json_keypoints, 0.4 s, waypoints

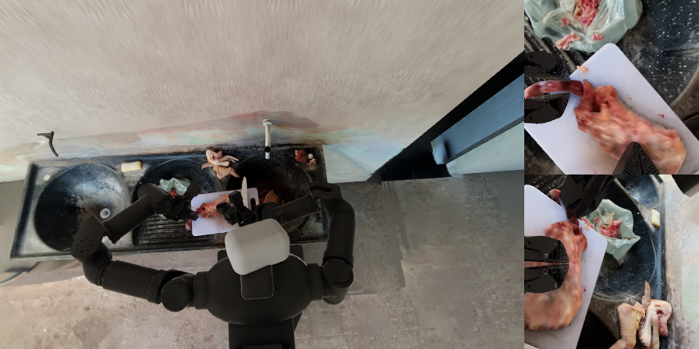R 342 179 46, 46 61 -64, 53 -77 -35, 0. L 310 308 19, 6 -7 -100, -61 -79 2, 16. Camera 59 -20 1285, 33 -2 -95, -7 -100 -1
{"right": {"points": [286.3, 105.2, 122.9, 336.4, 186.3, 49.3, 346.9, 170.9, 42.3]}, "left": {"points": [302.7, 316.2, 138.6, 298.8, 293.3, 19.5, 321.0, 322.0, 18.8]}}

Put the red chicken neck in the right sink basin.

{"right": {"points": [284.5, 99.2, 113.4, 334.6, 178.0, 37.5, 345.0, 162.4, 30.7]}, "left": {"points": [299.1, 325.5, 139.2, 299.6, 309.8, 19.8, 311.8, 325.6, 19.4]}}
